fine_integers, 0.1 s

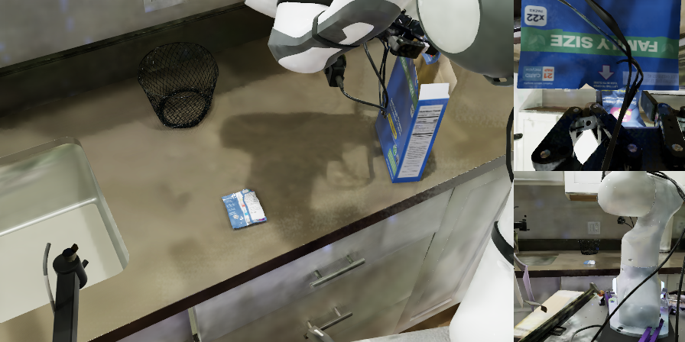R 517 -79 268, -4 -92 -39, 100 -4 0, 55. Camera -243 352 824, 66 -11 -74, -16 -99 0
51694,-7947,26757,15371,14755,-10108,5485

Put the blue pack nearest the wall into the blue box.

51972,-8246,26855,15264,14728,-10080,1492
